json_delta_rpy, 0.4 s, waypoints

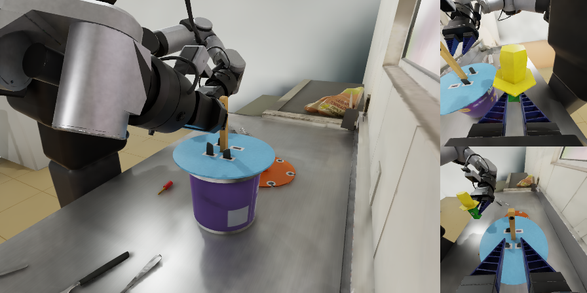R 431 -47 253, -5 91 -41, 100 5 0, 35. L 259 107 199, -8 -97 -24, -99 10 -8, 26. Camera 666 -477 424, -42 81 -41, 89 46 0

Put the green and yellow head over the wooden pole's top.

{"right": {"position": {"x": 0.0, "y": -0.1, "z": -0.2}, "rotation": {"roll": 0.0, "pitch": 0.1, "yaw": 0.0}}, "left": {"position": {"x": 46.7, "y": -20.4, "z": 151.4}, "rotation": {"roll": -2.4, "pitch": -7.7, "yaw": -0.6}, "grip": 0.00}}
